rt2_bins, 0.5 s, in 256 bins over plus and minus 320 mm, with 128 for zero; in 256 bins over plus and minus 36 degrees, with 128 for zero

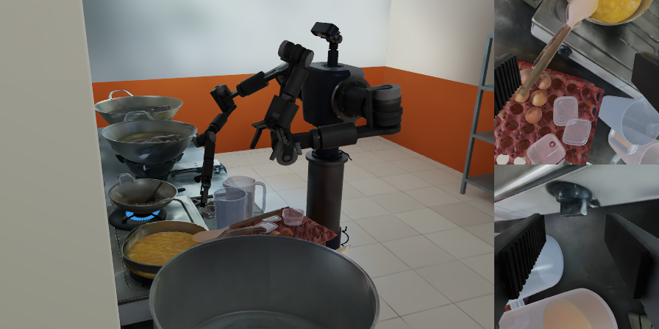R 543 -99 107, 31 67 -68, 0 -71 -70, 44. L 467 380 476, 45 0 -89, 50 -83 25, 75. Camera 990 1675 950, -32 -88 -34, -94 34 0

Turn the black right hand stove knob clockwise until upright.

0 132 132 124 129 128 128 241 128 128 128 128 128 128 0
